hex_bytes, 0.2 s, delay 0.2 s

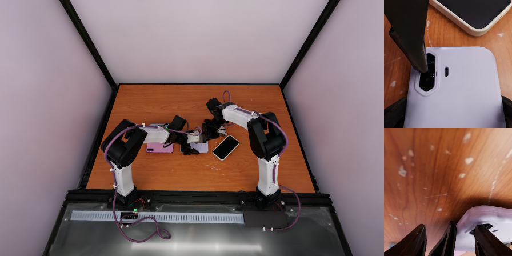R 53 819 445, -44 89 -9, 19 -1 -98, 42. L 16 836 395, 73 69 -3, -2 -2 -100, 75. Camera 851, -1 85 52, 100 2 0

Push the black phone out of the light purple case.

7F77F87F08197F68048887FB7FE7FF8028008019E0
